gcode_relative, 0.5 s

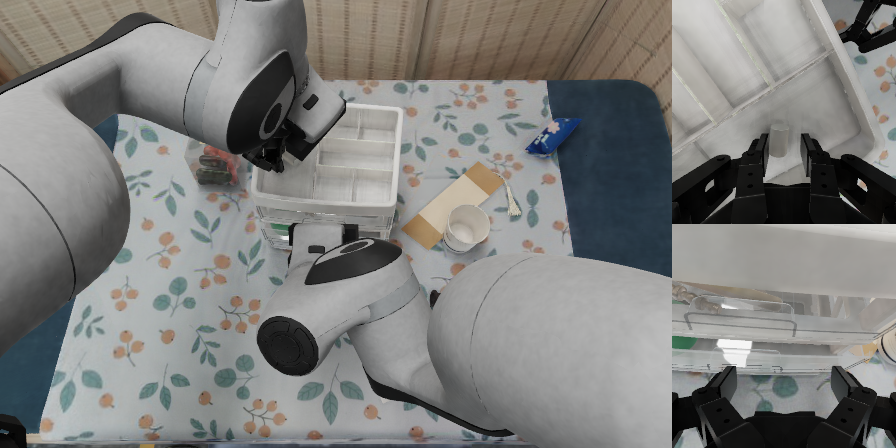R 498 -25 99, 60 -19 -78, -11 -98 15, 83. L 614 64 209, 3 3 -100, -79 61 0, 29. Camera 223 -18 858, 39 1 -92, -1 -100 -1

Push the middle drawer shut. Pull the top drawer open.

T1 G91 G1 X8.4 Y-1.3 Z0.4 A0.0 B0.0 C0.0 S82.7
T2 G91 G1 X-0.8 Y0.8 Z-1.8
